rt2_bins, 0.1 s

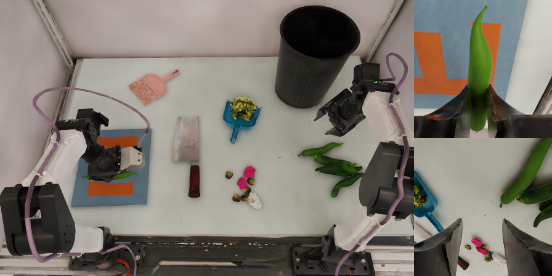R 369 -318 135, 37 8 -92, -71 -61 -34, 46. L 215 314 88, 2 -26 -97, -100 -10 1, 14. Camera -174 6 968, 51 3 -86, 2 -100 -2

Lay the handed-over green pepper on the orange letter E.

0 128 123 124 123 133 122 114 128 129 128 129 128 128 255
